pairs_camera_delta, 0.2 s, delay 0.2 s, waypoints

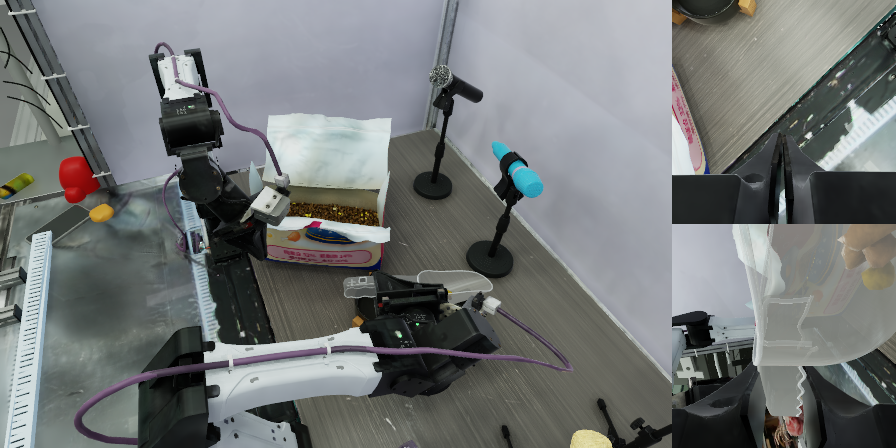R 75 97 715, -2 -52 86, 9 85 52, 26. L -128 50 772, 61 70 37, -40 68 -62, 0. Camera 843, 0 -70 -72

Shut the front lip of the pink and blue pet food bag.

R: position x=-15 y=-5 z=-8 rotation rx=+2.4 ry=-2.5 rz=-3.0 grip=-26 | L: position x=+5 y=+14 z=+28 rotation rx=-2.0 ry=+0.4 rz=-2.5
